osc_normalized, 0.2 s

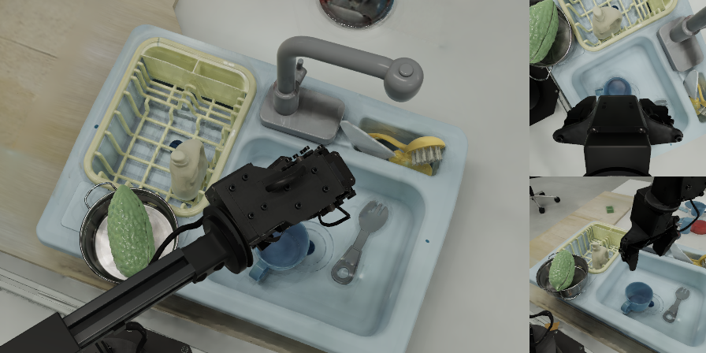R 200 -93 175, 11 18 -98, 89 -46 2, 51. Camera 5 -148 844, 31 12 -94, 35 -94 0

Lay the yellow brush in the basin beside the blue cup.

[0.173, -0.219, -0.023, 0.051, -0.065, 0.258, -1.00]
